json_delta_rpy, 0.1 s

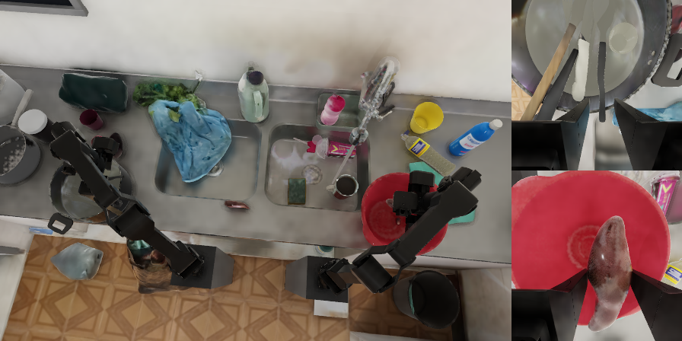R 223 -424 334, 16 0 -99, 99 -7 16, 44. L 255 525 293, 0 8 -100, 100 -1 0, 30. Camera -17 5 1240, 33 4 -94, 9 -100 -1

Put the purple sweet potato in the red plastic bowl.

{"right": {"position": {"x": 0.4, "y": 1.0, "z": 1.0}, "grip": 0.00}}
